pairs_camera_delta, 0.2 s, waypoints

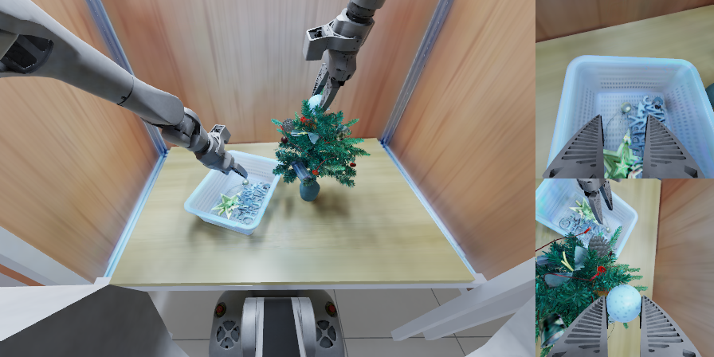R 155 -234 662, -13 44 89, -15 -89 43, 56. L -123 -18 838, 27 34 90, 92 17 -35, 73. Base. Head 0 45. Camera 679, -1 -71 -71

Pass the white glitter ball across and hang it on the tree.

R: position x=+0 y=+2 z=+0 rotation rx=-0.2 ry=+0.0 rz=+0.0 grip=-6 | L: position x=+0 y=+0 z=+0 grip=+2 | base forward=+0 left=+0 turn_left=+0.0 | head pan=+0.0 tilt=-0.1
